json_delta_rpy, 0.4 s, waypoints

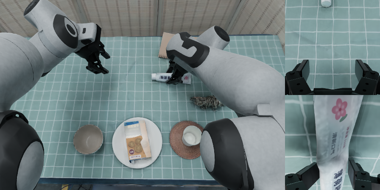R 673 -77 24, -4 45 -89, -100 -9 0, 40. L 641 187 155, 3 -45 -89, -100 -8 1, 62. Camera 213 -20 855, 40 6 -92, 9 -100 -3

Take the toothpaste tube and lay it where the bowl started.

{"right": {"position": {"x": 0.5, "y": 1.0, "z": -1.8}, "rotation": {"roll": 0.3, "pitch": 0.5, "yaw": -0.1}, "grip": 0.68}, "left": {"position": {"x": 0.0, "y": 0.1, "z": 0.0}}}
